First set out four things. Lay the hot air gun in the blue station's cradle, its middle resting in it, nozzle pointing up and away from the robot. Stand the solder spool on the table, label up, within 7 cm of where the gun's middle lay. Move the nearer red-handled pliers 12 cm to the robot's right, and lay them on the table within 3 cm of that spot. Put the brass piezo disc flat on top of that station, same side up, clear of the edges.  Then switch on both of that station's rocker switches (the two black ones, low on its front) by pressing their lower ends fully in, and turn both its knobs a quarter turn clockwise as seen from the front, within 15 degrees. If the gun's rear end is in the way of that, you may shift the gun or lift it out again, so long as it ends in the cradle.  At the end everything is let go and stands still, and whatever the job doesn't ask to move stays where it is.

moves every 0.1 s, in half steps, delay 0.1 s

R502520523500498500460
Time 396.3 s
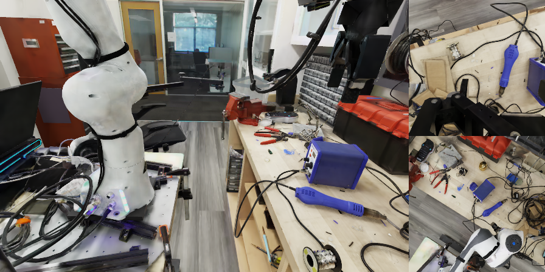C526 R565527342503600506526493596088e446448365

R503540547500498500460
R508570581497496501461
R513590607498494499470
R516604621498494499479
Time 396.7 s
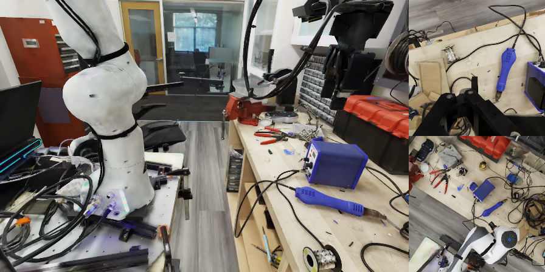C526 R565532348502600506524494597062e446448365

R514608624498494499489
R513606622498496499500
R513604622498496499500
R514604620498496499500
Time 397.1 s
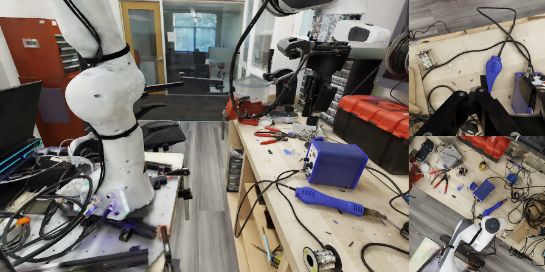C526 R567549367501600504519496598046e451448367

R514604620498496499500
R516604621499496497500
R516604621498496499500
R517606619
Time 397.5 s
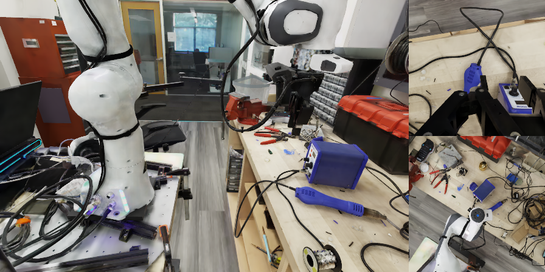C526 R568566387500600502515498599046e460449371

R517606619498496499500
R521606617498496499500
R521606617496494500500
R527606619496494500500
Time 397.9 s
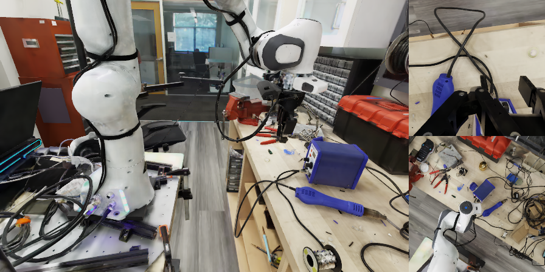C526 R569580403500600502512498599046e471452374

R530606621496494500500
R531602612497494498500
R532600600
R528594572
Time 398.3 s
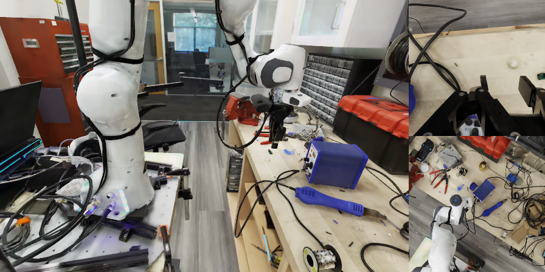C526 R570595420499600500508500600046e484458380

R526586549
R522568525
R521552511
R518530505
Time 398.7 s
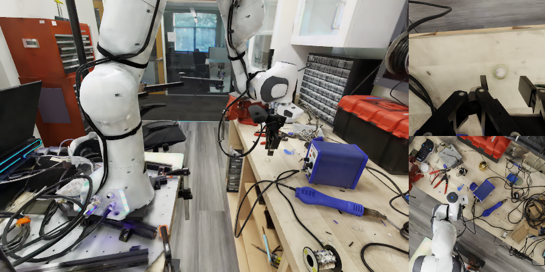C526 R571608428499600500507500600046e493465385

R517512503
R514502504
R514496504
R512496503
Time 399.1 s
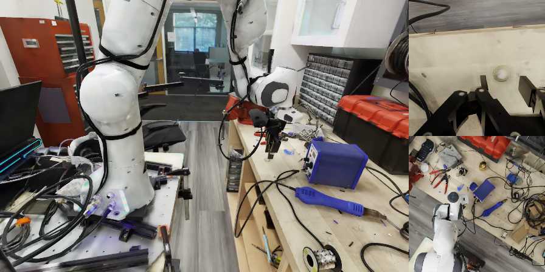C526 R571611428499600500507500600046e496467385

R511498502
R508500503
R506500502
hold
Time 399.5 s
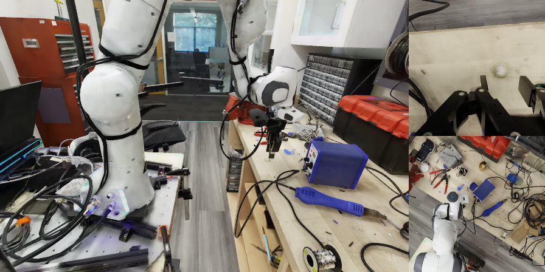C526 R573611428500600500508500600046e495467386

hold
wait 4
R499506502
R499512502
R499514502
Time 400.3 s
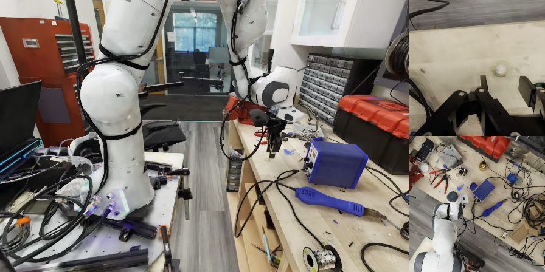C526 R573611428500600500508500600046e496467386

R499516502
R501518503
R501514503
R501516503
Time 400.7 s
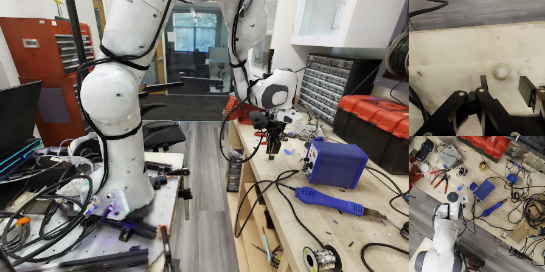C526 R573613429500600500508500600046e497468386

R500516504
R501514503
R501514503
R501516503
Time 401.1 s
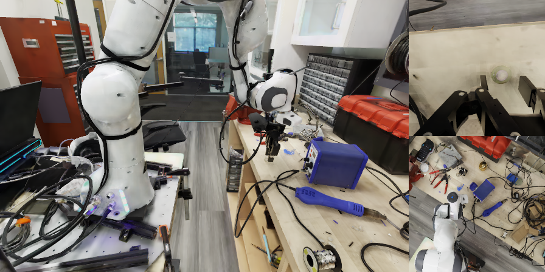C526 R573616429500600500508500600046e498470387

R501514503
R501516503
R502516504
R501514503
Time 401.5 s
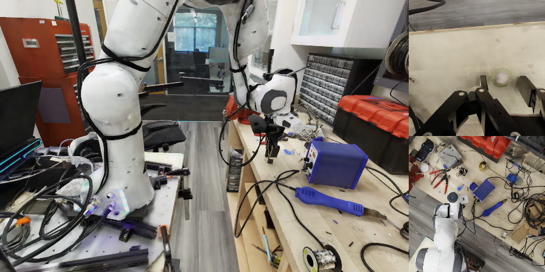C526 R573618429500600500508500600046e499471388

R500500500
hold
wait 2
R500500500500500500460
R500500500500500500460
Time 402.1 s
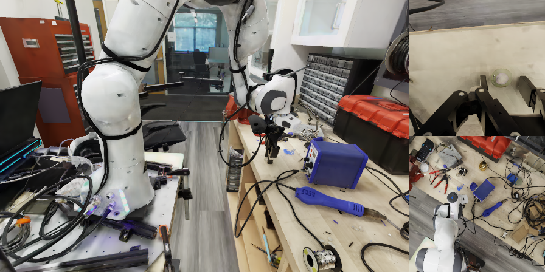C526 R573618429500600500508500600044e500471388

R498502499500500500460
R496502500500500500466
R494504501499500502474
R494504501499500502474
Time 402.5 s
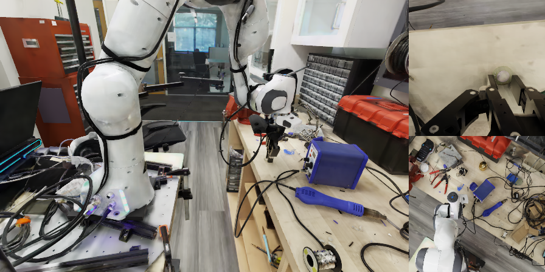C526 R573618429501600500508500600026e499471388

R494504501499500502474
R494504501
R494504501
R494504501
R494504501
R494482501
R494460501
R500422493
R505384484
R514352466
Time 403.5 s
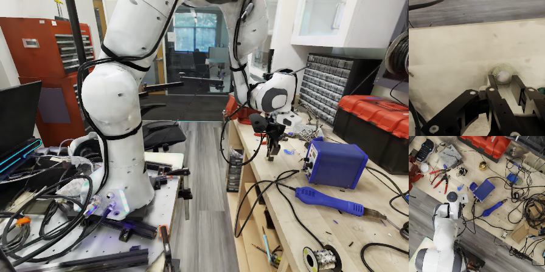C526 R575613430502600499508501600026e497468387

R520336449
R529336435
R535344430503498507490
R550362428503496507490
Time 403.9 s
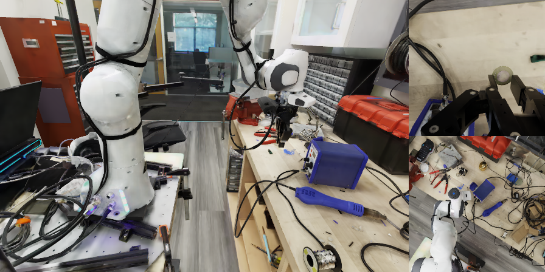C526 R581594423503600498510502600026e490462383

R564378429503496507490
R582402429503496507490
R599422430505496508490
R612442431505496508490
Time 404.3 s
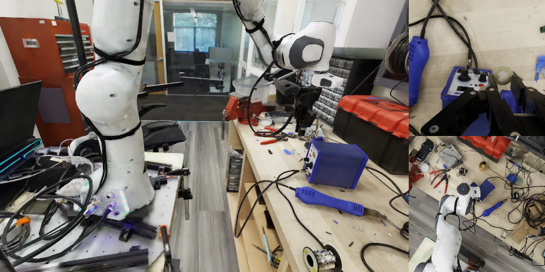C526 R592577412503600497510502599026e487460378

R624458434505496508490
R612494445505496508490
R599524458506494509490
R566546478506494509490
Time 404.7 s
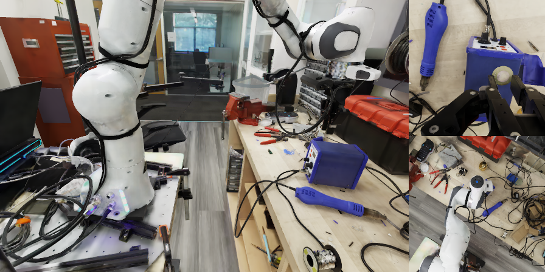C526 R609571401504600497510503599026e495465377

R541554491506494509490
R521544501505496508490
R511532505506496506490
R507518504505496503490
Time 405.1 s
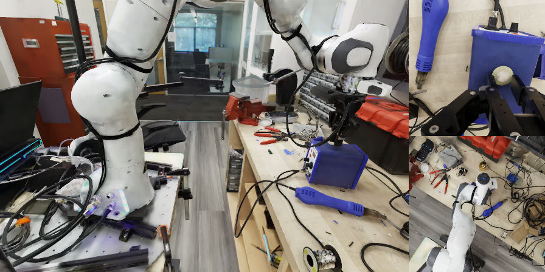C526 R615581398500600497510503599026e504472377

R505508503506496502490
R505500503506496502490
R504496505506496499490
R504496505506496499490
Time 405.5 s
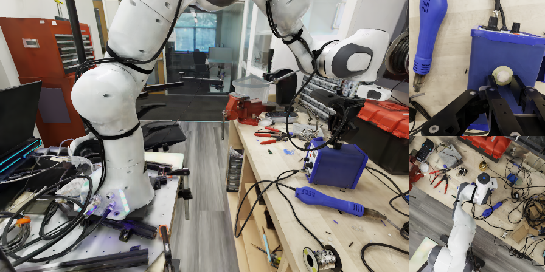C526 R615583398500600497510503599026e505473377

R504496505506496502490
R502496504506496502490
R502496504506496502490
R503496502504496500490
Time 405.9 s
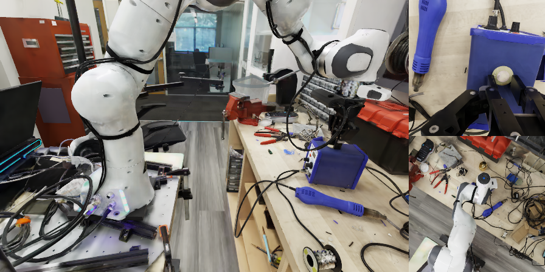C526 R615583398500600497509503600026e505473377

hold
hold
hold
hold
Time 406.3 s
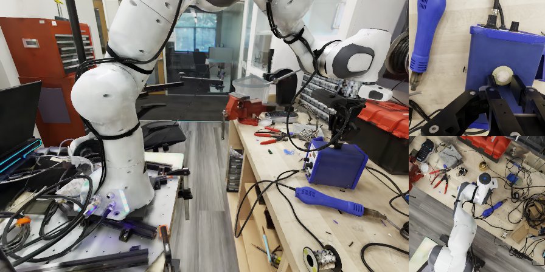C526 R616583398500600499508501600026e505474376

hold
R496500502
R496500502
hold
hold
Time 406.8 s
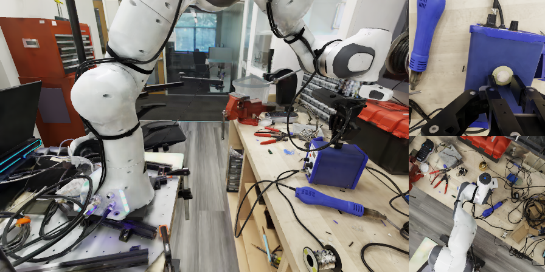C526 R616582399500600499507501600026e505474376

hold
hold
R497500498500500500519
R498500499500500500519
R497500501500500500519
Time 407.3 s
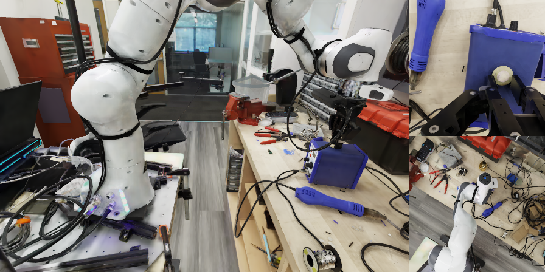C526 R616582399500600499508501600030e505474376

R497500501500500500511
hold
hold
hold
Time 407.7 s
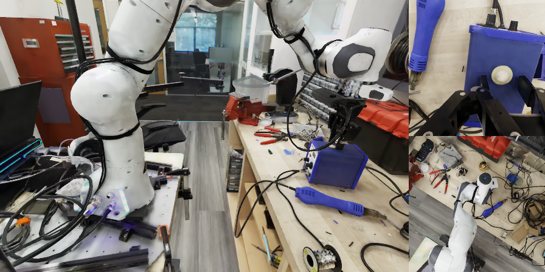C526 R616582399500600499508501600044e505473376

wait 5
R498468499
R498440499
R486414526500496500496
R470396555499490502500
R452430595501482503500
R439470623498476503500
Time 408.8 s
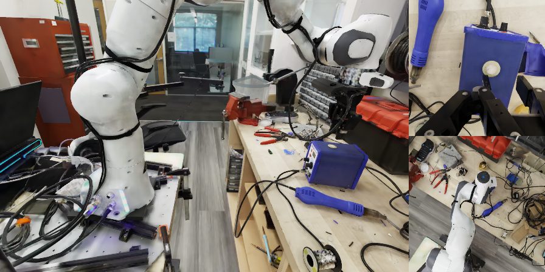C526 R614572403501600500505500600040e502470377

R431510636498472503500
R428534637495472504500
R434542631494472501500
R446544627495472497500
